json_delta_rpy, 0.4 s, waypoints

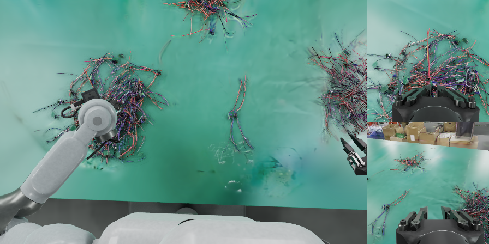R 300 -454 271, 76 30 -57, 36 -93 -2, 30. L 407 287 151, 37 20 -91, 47 -88 -1, 14. Camera 145 17 1244, 19 1 -98, 4 -100 0

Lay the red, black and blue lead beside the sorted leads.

{"right": {"position": {"x": -0.1, "y": 0.3, "z": -0.1}}, "left": {"position": {"x": 6.5, "y": -143.2, "z": -38.6}, "rotation": {"roll": -6.1, "pitch": 1.7, "yaw": -11.6}, "grip": 0.00}}
